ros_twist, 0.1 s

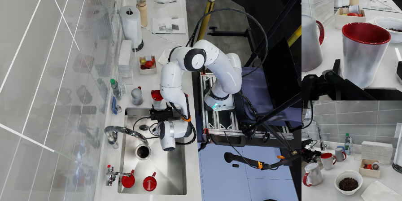R 395 97 82, 20 -94 -26, -97 -22 5, 88. Camera 419 673 1262, 3 -45 -89, -100 -7 0

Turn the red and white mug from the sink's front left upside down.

twist: {linear: {x: 0.003, y: 0.008, z: -0.029}, angular: {x: -0.24, y: -0.06, z: -0.05}}
gripper: {position: 0.088}
